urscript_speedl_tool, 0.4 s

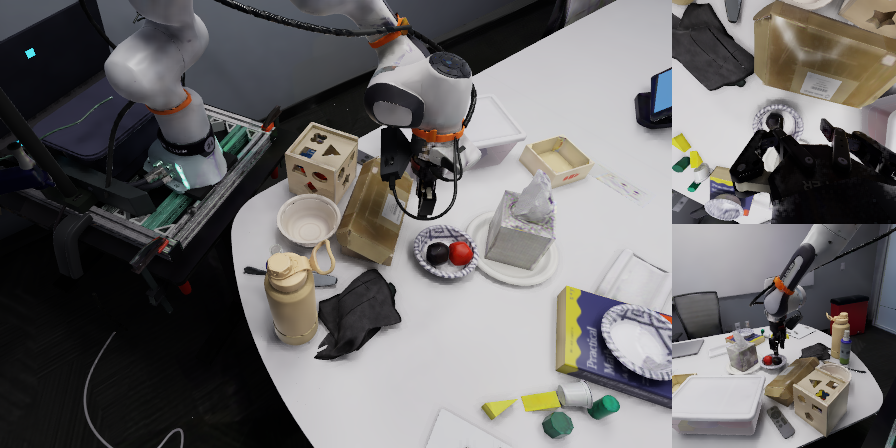R 193 700 604, 3 100 0, 8 0 100, 67. Camera 834, 0 79 62, 100 0 0

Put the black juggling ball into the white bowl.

speedl(in_tool([-0.060, -0.061, 0.032, 0.00, -0.01, -0.16]), a=5)
rq_move(60)
